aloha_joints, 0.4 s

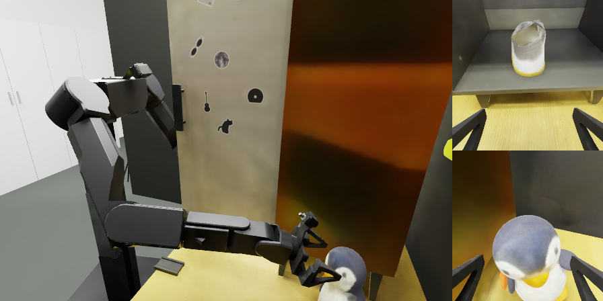R joints -40 27 33 -54 -41 -4 11, 796 -315 198, 95 6 -30, 6 -100 -1, 99. L joints 25 -15 -49 89 25 32 -29, 649 52 184, 90 -23 -38, -25 -97 0, 99. Torso joints 40. Base. Camera 617 -819 653, -13 93 -34, 99 14 0
[0.444, -0.258, -0.848, 1.558, 0.432, 0.561, -0.506, 0.99, -0.703, 0.468, 0.581, -0.943, -0.723, -0.068, 0.189, 0.99, 0.040, 0.000, 0.000, 0.000]

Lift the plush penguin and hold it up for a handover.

[0.444, -0.258, -0.848, 1.558, 0.432, 0.561, -0.506, 1.00, -0.819, 0.389, 0.611, -0.687, -0.709, 0.026, 0.096, 1.00, 0.040, 0.000, 0.000, 0.000]
